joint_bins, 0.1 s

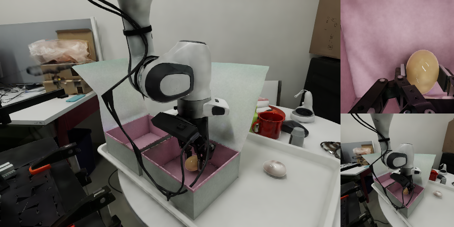R joints -3 41 -3 -131 10 173 -13, 484 -68 30, 0 0 -100, 3 100 0, 42. Camera 142 -382 390, 59 71 -39, 75 -66 -6

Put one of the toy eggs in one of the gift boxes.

128 128 128 128 128 128 128 8
